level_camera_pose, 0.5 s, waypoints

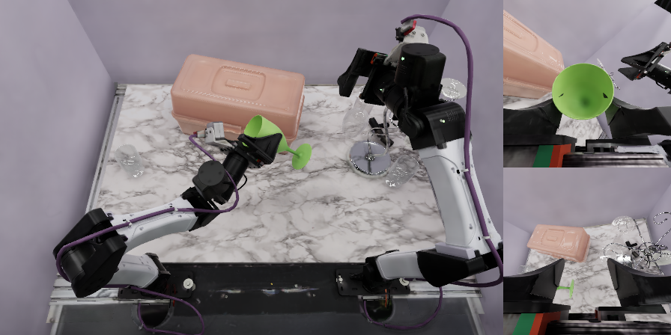R 261 534 538, -11 35 93, 97 23 3, 90. L 48 657 465, 47 -19 86, 48 -77 -43, 77. Camera 955, 1 87 50, 100 -2 0
R565633384489535593597523503090 L512664366547481586548423457077

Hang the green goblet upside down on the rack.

R545630361471527592572570502091 L502659375525476594501403475036
